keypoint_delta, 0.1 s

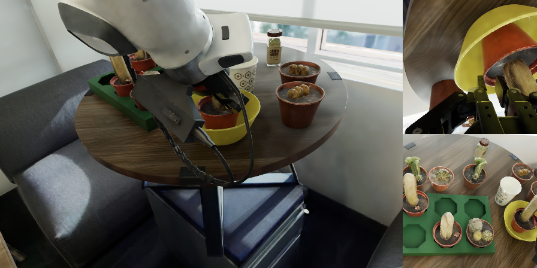R 25 282 472, 31 80 51, -63 -23 74, 19. Camera 379, -7 59 80, 99 11 0

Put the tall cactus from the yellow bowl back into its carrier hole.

R509513508504501498498499505
